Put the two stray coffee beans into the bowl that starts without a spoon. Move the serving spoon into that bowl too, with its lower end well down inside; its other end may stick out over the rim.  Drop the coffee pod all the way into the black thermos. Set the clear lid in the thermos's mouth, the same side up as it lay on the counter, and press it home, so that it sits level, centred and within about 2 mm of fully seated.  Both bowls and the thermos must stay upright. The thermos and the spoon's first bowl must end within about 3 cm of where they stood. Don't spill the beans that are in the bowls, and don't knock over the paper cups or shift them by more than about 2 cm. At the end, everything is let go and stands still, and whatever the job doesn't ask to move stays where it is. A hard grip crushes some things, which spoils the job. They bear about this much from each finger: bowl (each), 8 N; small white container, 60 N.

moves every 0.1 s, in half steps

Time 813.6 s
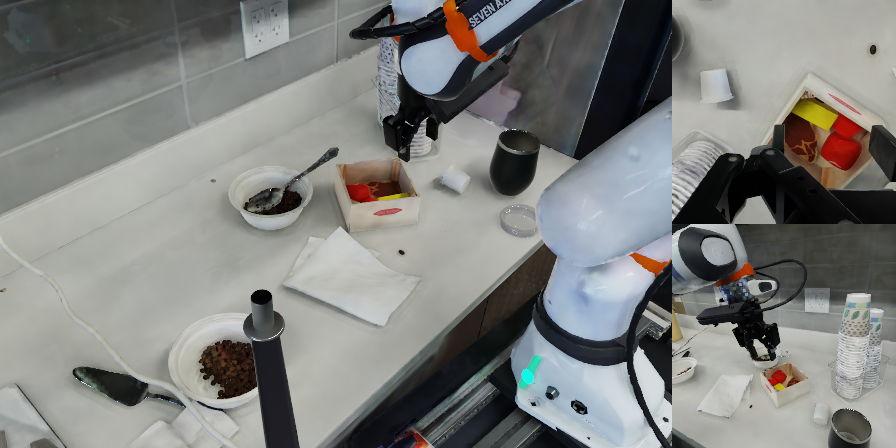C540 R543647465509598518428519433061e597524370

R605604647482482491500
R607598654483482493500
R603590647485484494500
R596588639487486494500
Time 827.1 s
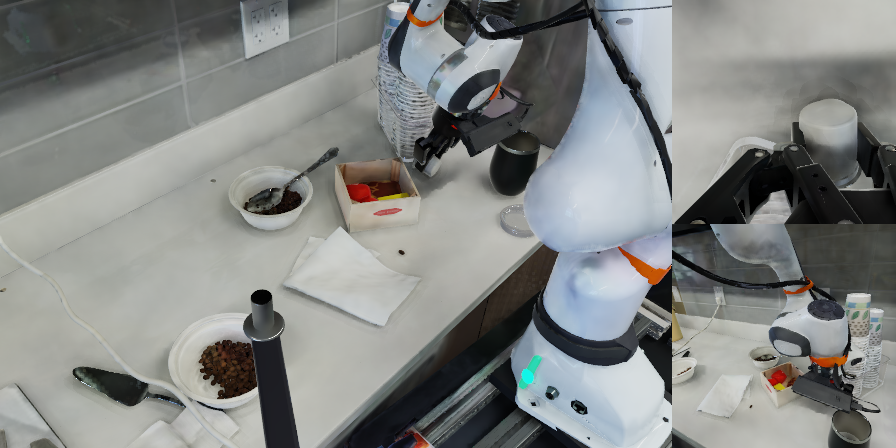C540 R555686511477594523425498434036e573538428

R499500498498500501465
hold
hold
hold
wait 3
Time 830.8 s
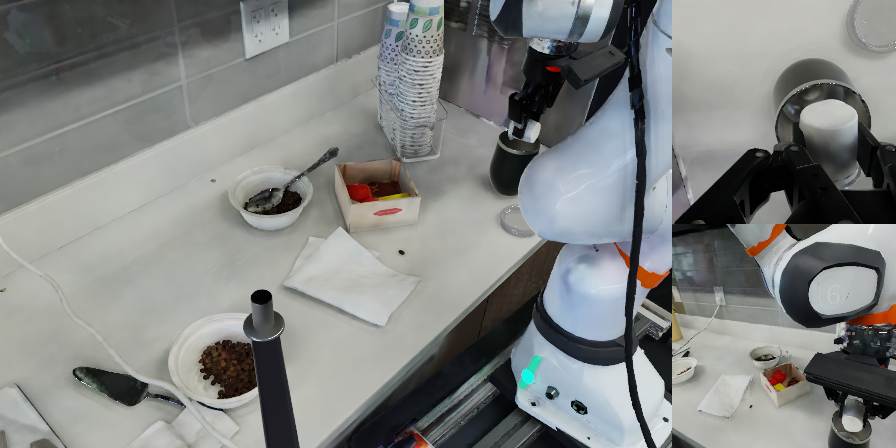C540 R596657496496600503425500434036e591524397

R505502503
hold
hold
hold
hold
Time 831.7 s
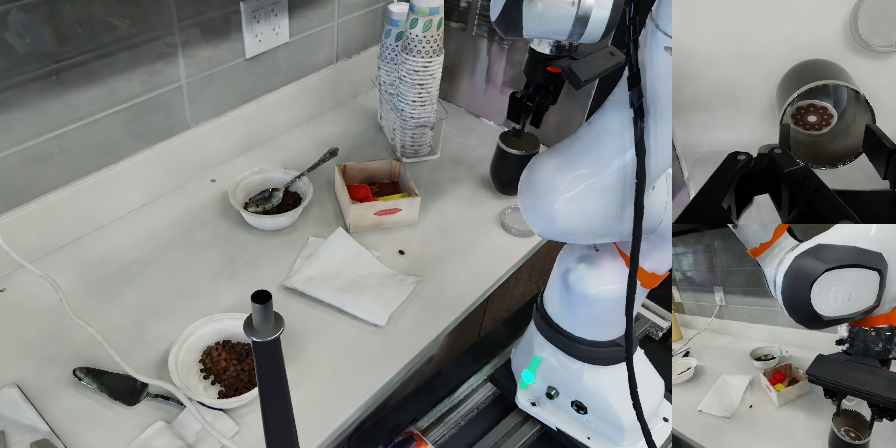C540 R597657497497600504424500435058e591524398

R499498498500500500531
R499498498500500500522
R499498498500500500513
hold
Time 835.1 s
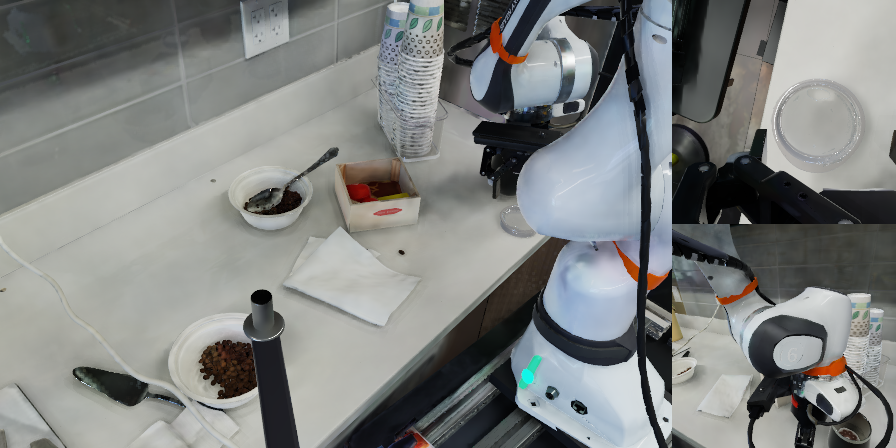C540 R593680469509598482416517552084e589525405

hold
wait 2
R499516496500500500500
R498534494500504500500
R499548492
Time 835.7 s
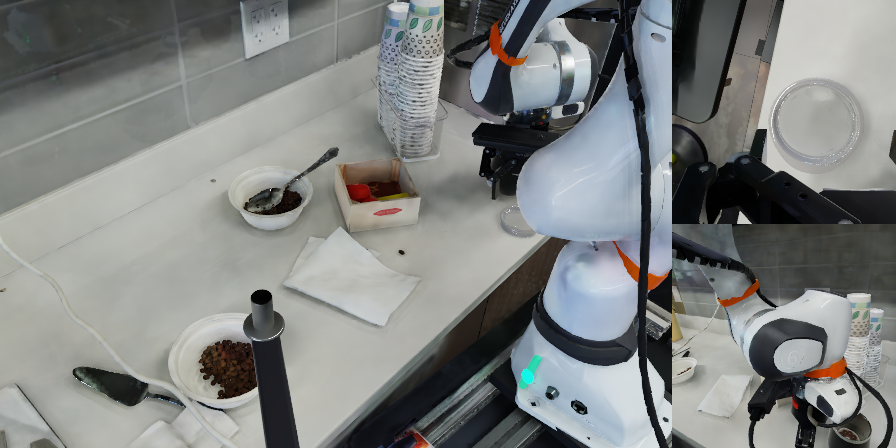C540 R592682469508598482416516552084e589526407

R503554491
R510544486503502501500
R518530484504502505500
R520518483507502508500
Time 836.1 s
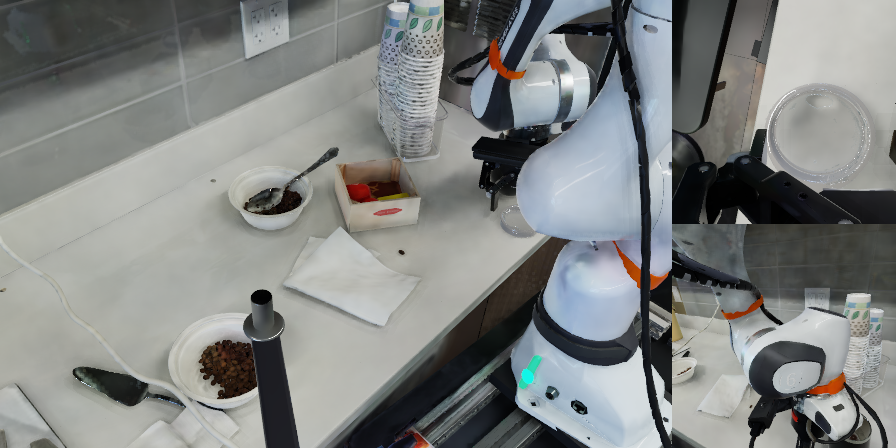C540 R593688468506598483417515554084e589528413

R517510482509500514500
R513506483511498515500
R508506485512498517500
R504504486511496515500
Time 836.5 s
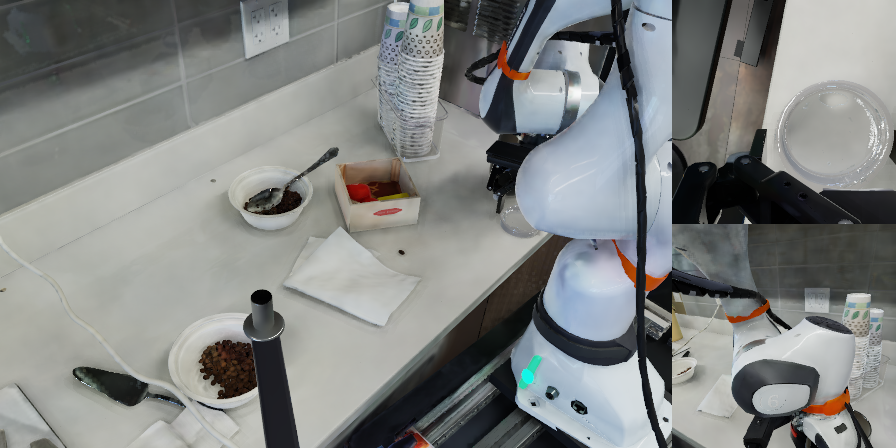C540 R595690468498599488417505555084e591528413

R500502487508496512500
R500500487504496507500
R500498487
R500498487
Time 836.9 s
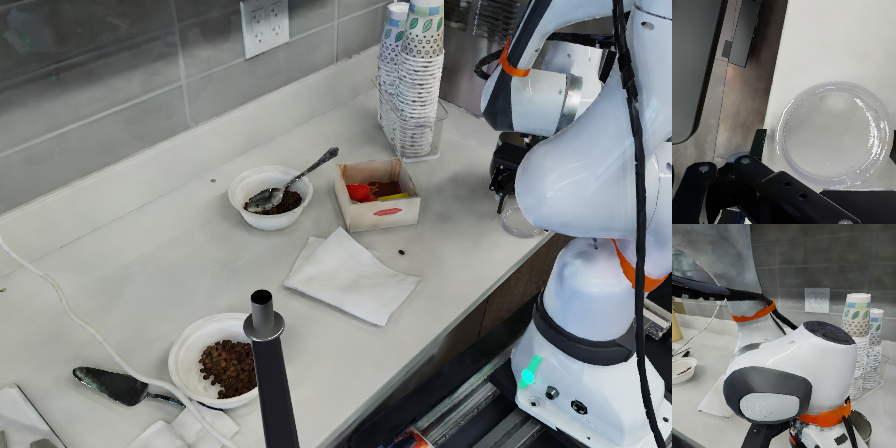C540 R595690468494599490416500555084e591528413

R498498488
R498496488
R499496490
R500494494
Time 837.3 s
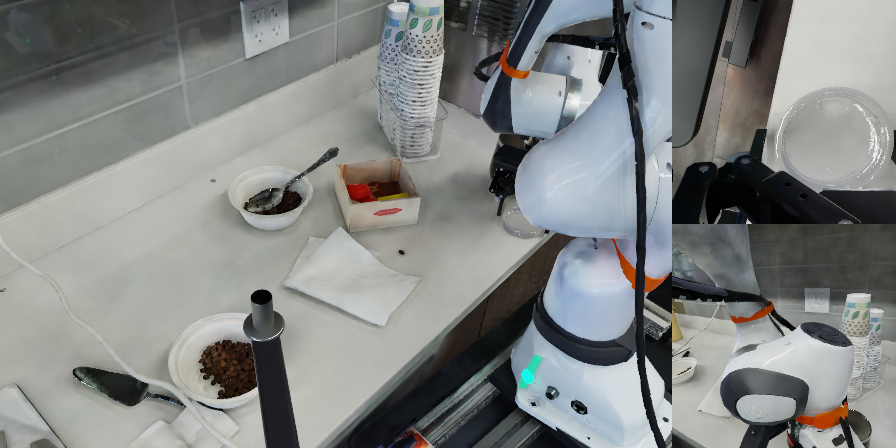C540 R595690466494599490416500554084e591528413

R501494497
R502494499
R500494500
hold
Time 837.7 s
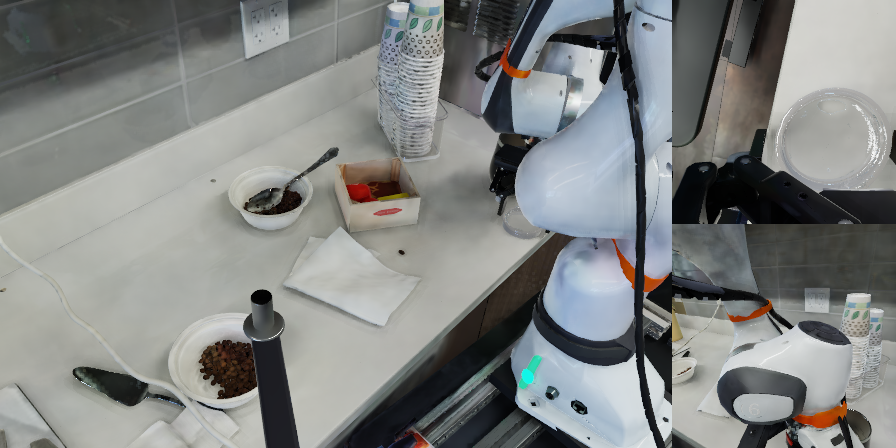C540 R595690466494599491416500554084e591528412

hold
hold
hold
hold
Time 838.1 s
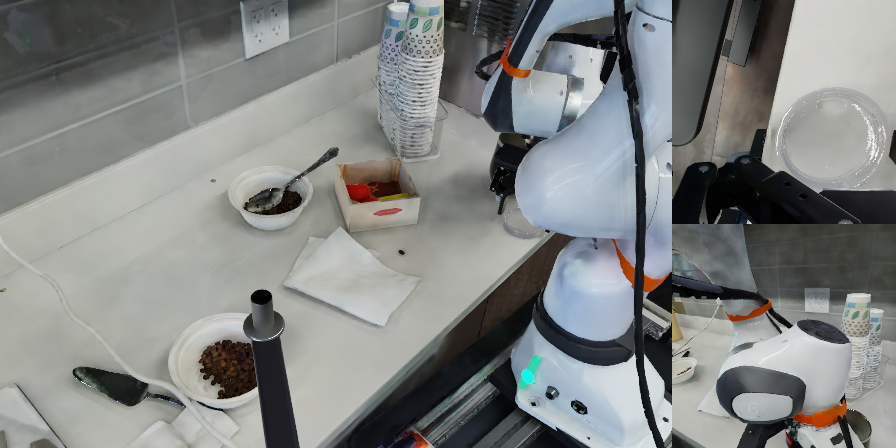C540 R595689466494599491416500554084e591528412

R500502500500500500460
R500502500500500500460
R500502500500500500460
R500502500500500500460
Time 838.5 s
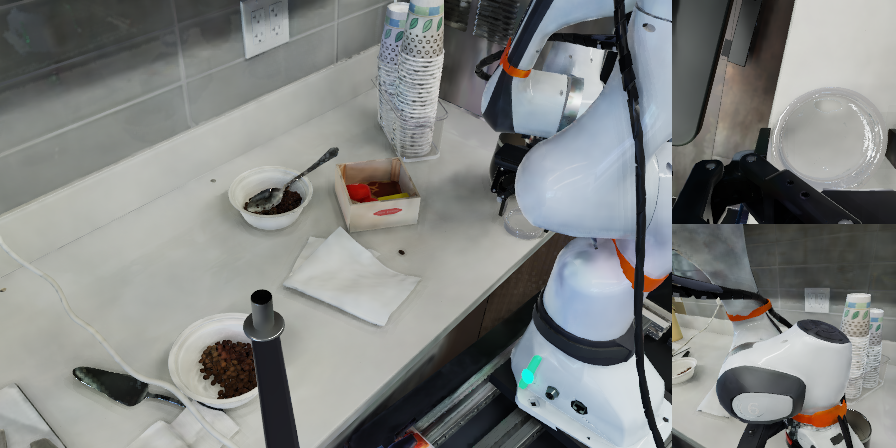C540 R595689466494599491416500554079e591528412

R500502500500500500460
R500502500500500500460
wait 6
R500476500
R500450500
R494400500
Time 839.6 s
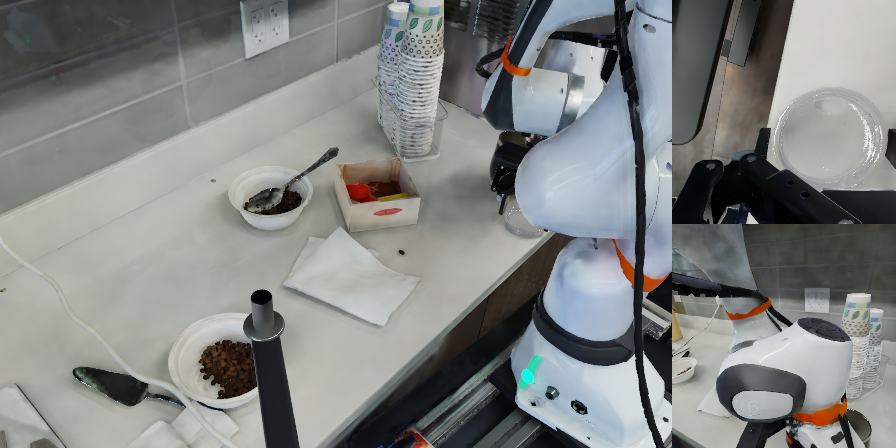C540 R595688466494599491416499554079e591527408

R491356499498500501490
R490314509502498499490
R493286517506500498490
R502312569510500497490
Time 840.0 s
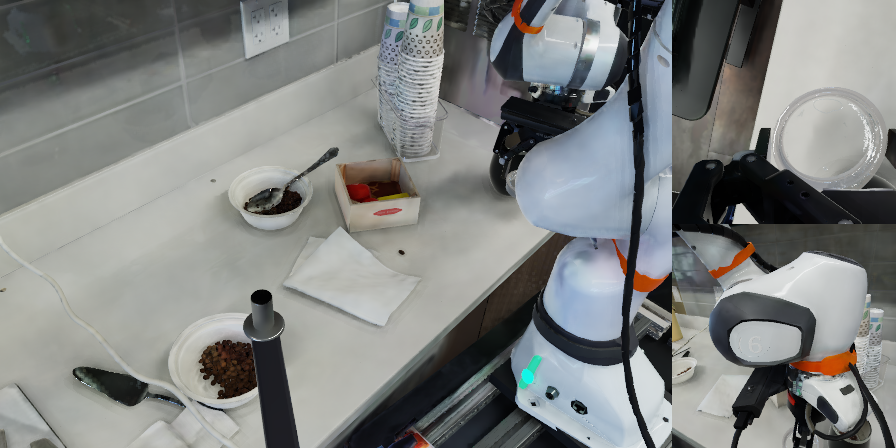C540 R593665469492599492414497552079e589523389

R510348613513500494490
R515418642504500494490
R520476656492500494490
R518524627485502494490
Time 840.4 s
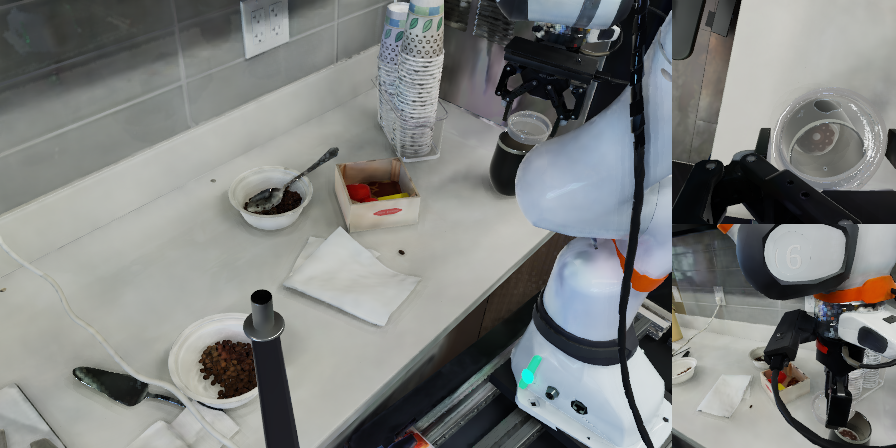C540 R593649487492600499413494550079e589523385

R517554597482502495490
R516550560484502495490
R514530535488502496490
R512508523494502494490
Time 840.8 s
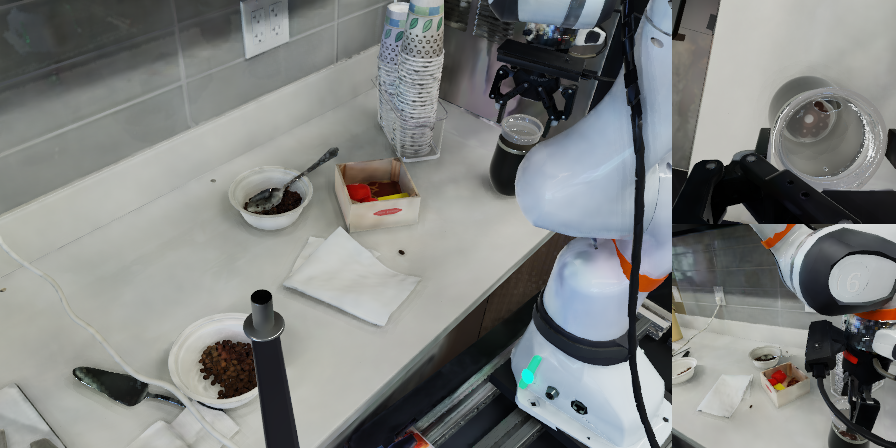C540 R594656495492599493413497550079e590524401

R511494515496502493490
R510490511496502495490
R509492508496504495490
R508494506496504495490
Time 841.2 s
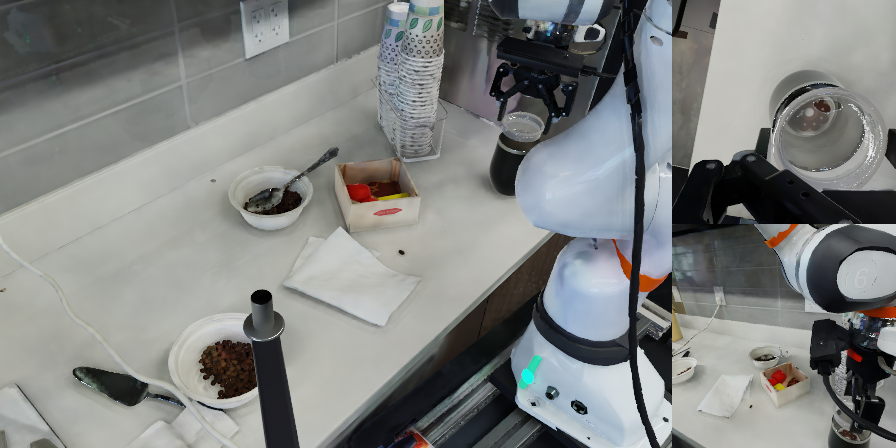C540 R595655496493599492414498550079e590525402

R506498504
hold
hold
hold
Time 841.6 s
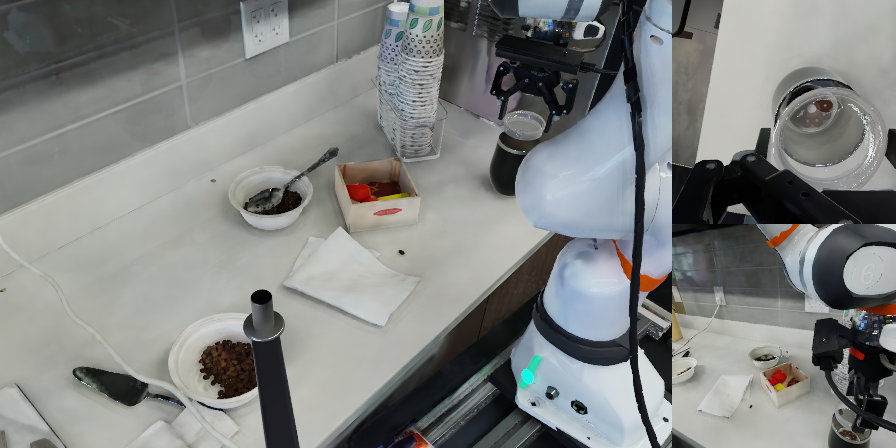C540 R595655497495599491414500551079e590525403

hold
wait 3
R499512496500498500490
R499526496501496502490
R499534496
